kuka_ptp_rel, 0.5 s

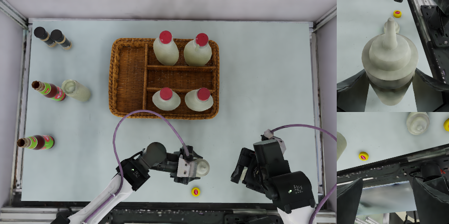R joints 14 78 79 -87 -2 34, 188 -235 191, 6 4 -100, -34 -94 -5, 71. L joints -45 100 55 22 52 12, 215 -97 145, -16 -96 -23, -98 14 11, 58. Camera 302 1 1008, 11 0 -99, 1 -100 0

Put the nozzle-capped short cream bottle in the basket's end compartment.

R: PTP_REL {A1 -0.30, A2 -0.20, A3 -4.06, A4 2.95, A5 0.00, A6 -11.31}
R: GRIP(71.8)
L: PTP_REL {A1 7.29, A2 -5.63, A3 0.32, A4 -7.42, A5 -0.81, A6 0.81}
L: GRIP(40.3)
